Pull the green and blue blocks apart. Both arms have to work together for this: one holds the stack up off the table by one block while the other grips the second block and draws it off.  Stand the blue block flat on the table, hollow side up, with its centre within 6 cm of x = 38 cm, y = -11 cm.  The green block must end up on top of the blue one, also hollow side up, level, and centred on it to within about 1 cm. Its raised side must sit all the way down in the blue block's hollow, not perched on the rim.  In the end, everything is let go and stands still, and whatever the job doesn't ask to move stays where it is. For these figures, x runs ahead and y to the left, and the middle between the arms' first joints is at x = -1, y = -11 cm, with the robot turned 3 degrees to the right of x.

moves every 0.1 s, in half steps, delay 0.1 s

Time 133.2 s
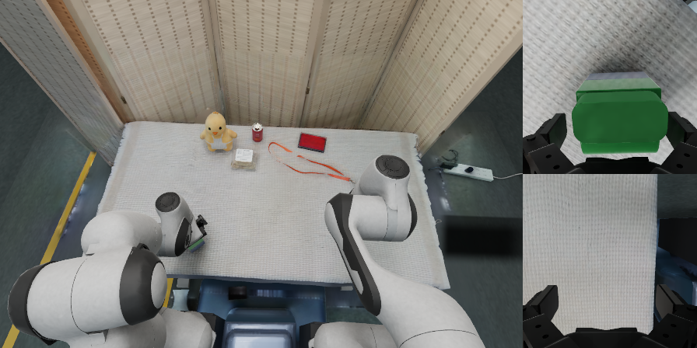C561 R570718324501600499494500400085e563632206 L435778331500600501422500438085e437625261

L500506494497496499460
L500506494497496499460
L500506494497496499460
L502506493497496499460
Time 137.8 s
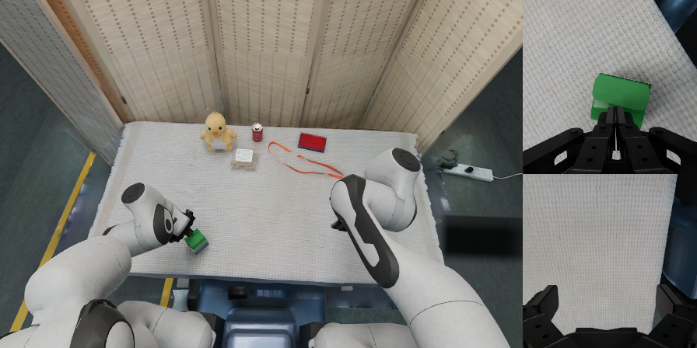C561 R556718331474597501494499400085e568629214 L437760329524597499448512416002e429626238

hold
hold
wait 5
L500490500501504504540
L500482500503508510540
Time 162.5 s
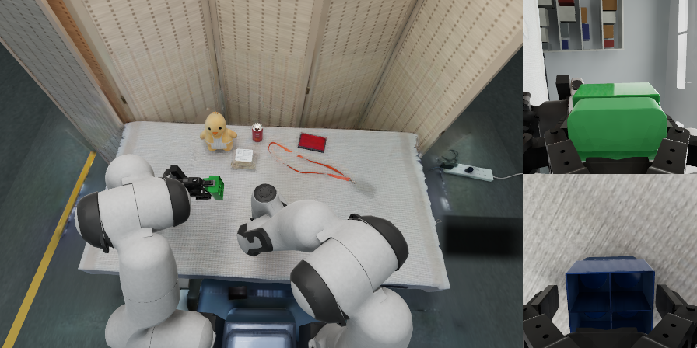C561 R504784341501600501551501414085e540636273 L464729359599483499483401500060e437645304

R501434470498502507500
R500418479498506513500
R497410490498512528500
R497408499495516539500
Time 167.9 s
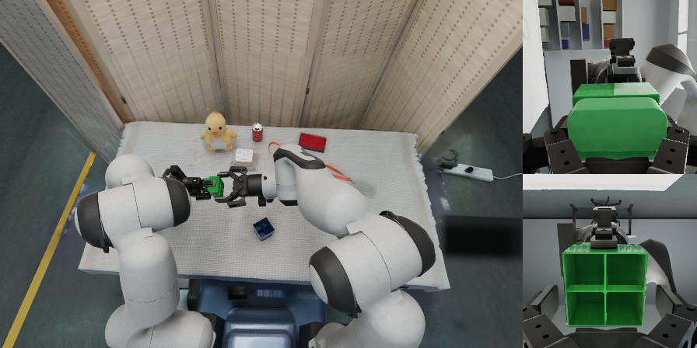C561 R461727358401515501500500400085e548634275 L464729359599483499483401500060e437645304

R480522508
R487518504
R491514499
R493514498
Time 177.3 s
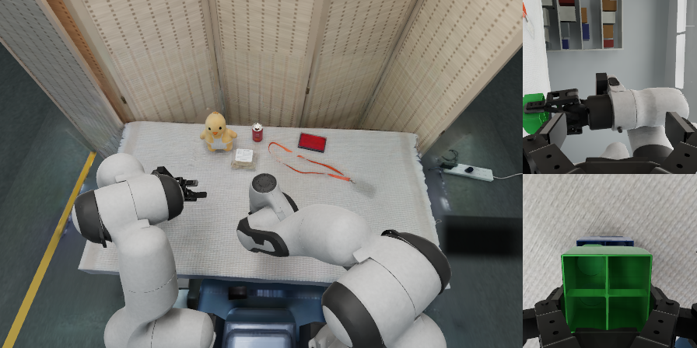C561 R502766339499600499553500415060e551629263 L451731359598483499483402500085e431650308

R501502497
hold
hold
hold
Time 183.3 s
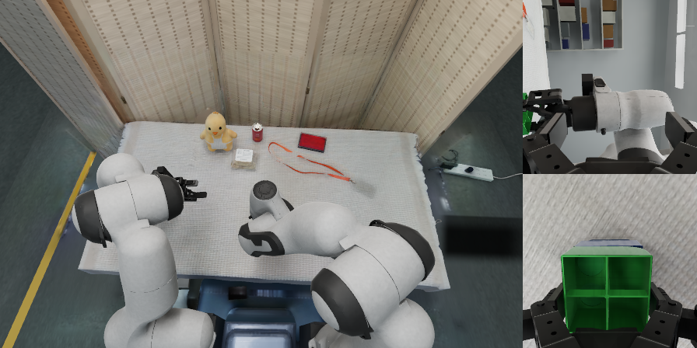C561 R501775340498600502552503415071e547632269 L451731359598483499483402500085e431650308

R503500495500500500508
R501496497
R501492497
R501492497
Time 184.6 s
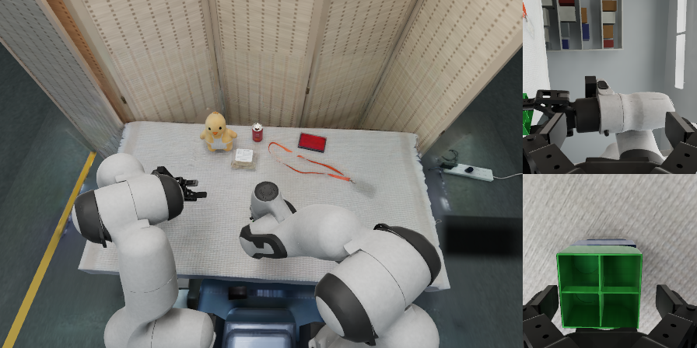C561 R502770338498600503552504415085e550629265 L451731359598483499483402500085e431650308

R505408490
R505424490
R506438492
R504464492
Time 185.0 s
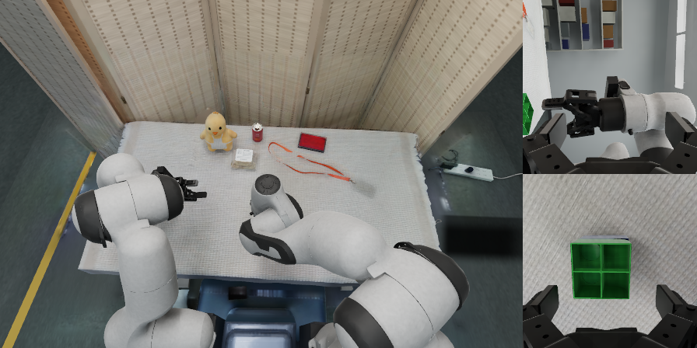C561 R503759338498600503552504415085e555627257 L451731359598483499483402500085e431650308

R503484495
R503498495
R503504495
R503504495
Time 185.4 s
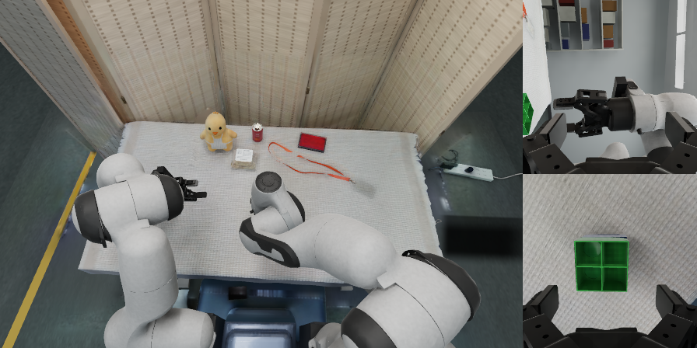C561 R503755337497600504552505415085e557626254 L451731359598483499483402500085e431650308

R501504496
hold
hold
hold
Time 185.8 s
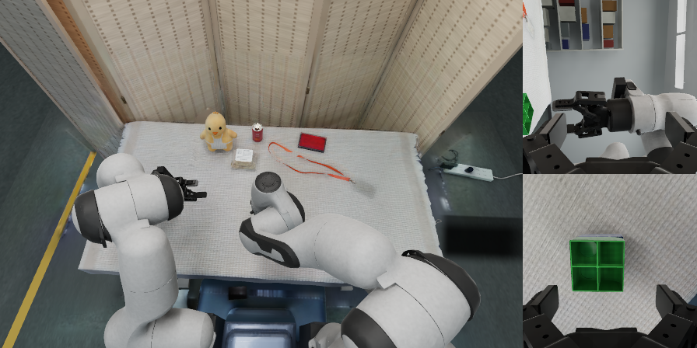C561 R503756336498600503553503415085e557626254 L451731359598483499483402500085e431650308

R499500504
R497500505
R497500505
R495500504
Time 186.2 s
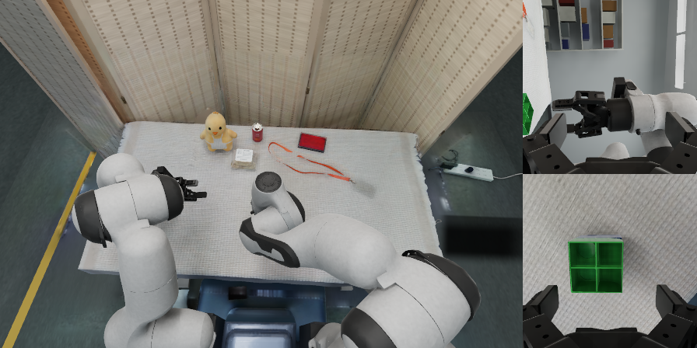C561 R504756336498600502552503415085e557626254 L451731359598483499483402500085e431650308

R495500504
R494502502
R496502501
R498504501
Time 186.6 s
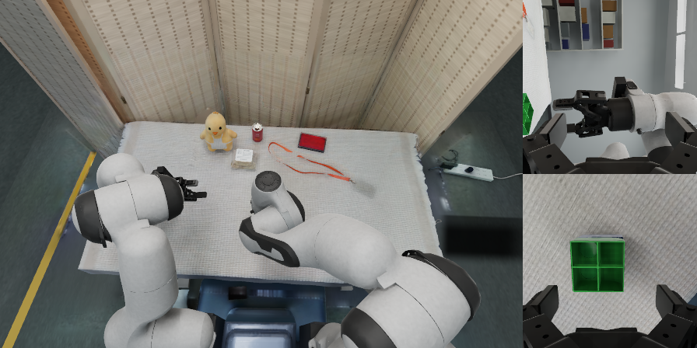C561 R503755337498600502552503415085e556626254 L451731359598483499483402500085e431650308

R498504501
R499504503
hold
hold
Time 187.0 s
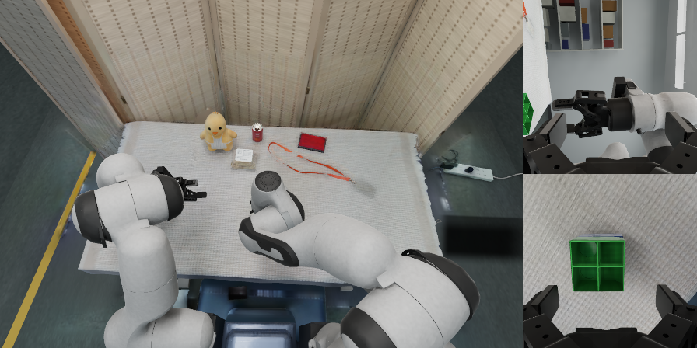C561 R503756337498600502552503415085e556626254 L451731359598483499483402500085e431650308

hold
hold
hold
hold
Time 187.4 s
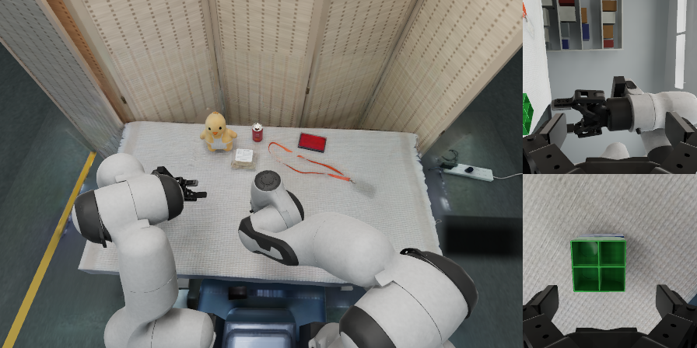C561 R503756337498600502552502415085e556626255 L451731359598483499483402500085e431650308

hold
hold
hold
hold
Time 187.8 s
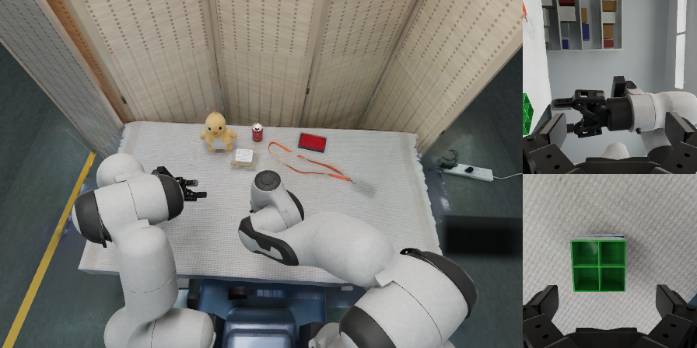C561 R503756337498600502552502415085e556626255 L451731359598483499483402500085e431650308

hold
hold
hold
hold
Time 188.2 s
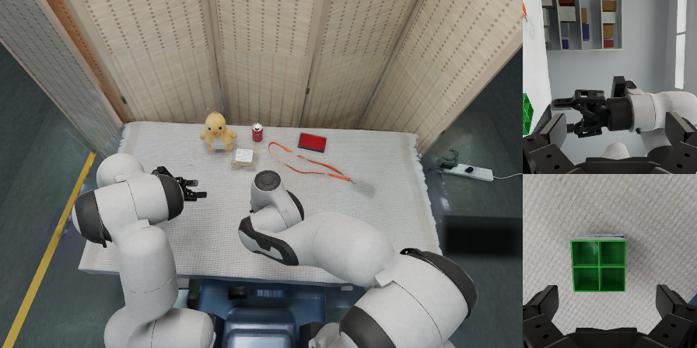C561 R503756337498600502552502415085e556626255 L451731359598483499483402500085e431650308

hold
hold
hold
hold
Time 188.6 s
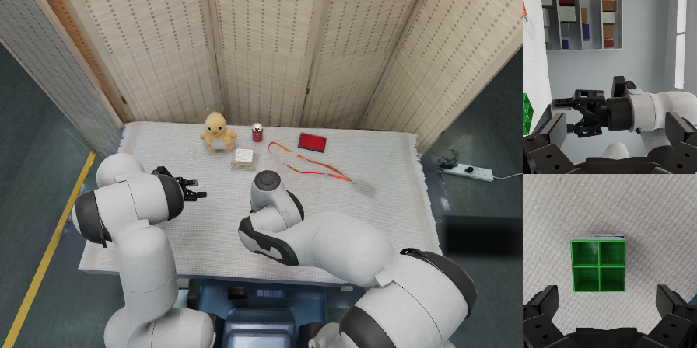C561 R503756337498600502552502415085e556626255 L451731359598483499483402500085e431650308

done
